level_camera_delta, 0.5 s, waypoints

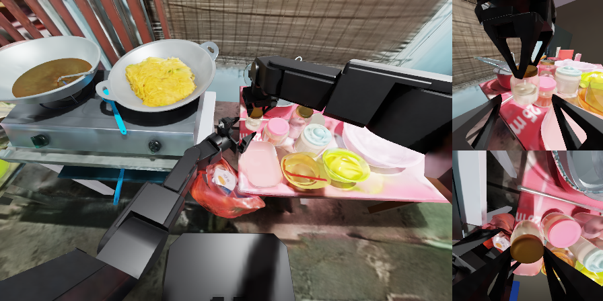R 112 449 421, 0 100 2, 98 0 20, 50. L 76 490 390, 77 -1 64, 64 0 -77, 85. Base. Camera 491, 1 86 51, 100 -1 0

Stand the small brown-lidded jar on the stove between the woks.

R502502502497503500479 L500505501499500500501 B500500500
